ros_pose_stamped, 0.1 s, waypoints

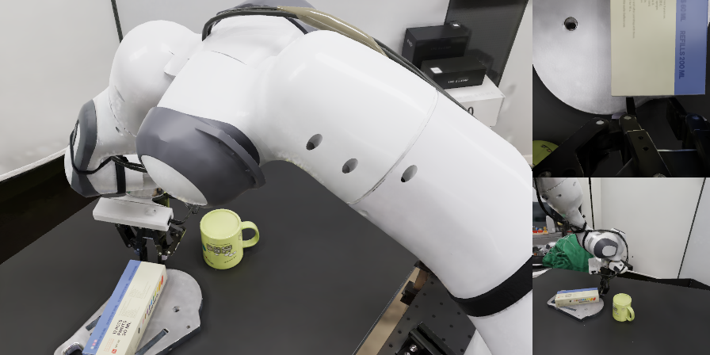R 628 -32 45, -11 23 -97, 91 42 0, 34. Camera 58 344 851, 45 -59 -67, -80 -60 0
pose: {position: {x: 0.6284, y: -0.0324, z: 0.0452}, orientation: {x: -0.533, y: -0.836, z: -0.070, w: 0.110}}
gripper: {position: 0.0344}

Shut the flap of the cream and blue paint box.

pose: {position: {x: 0.6370, y: -0.0514, z: 0.0785}, orientation: {x: -0.528, y: -0.839, z: -0.068, w: 0.111}}
gripper: {position: 0.0389}
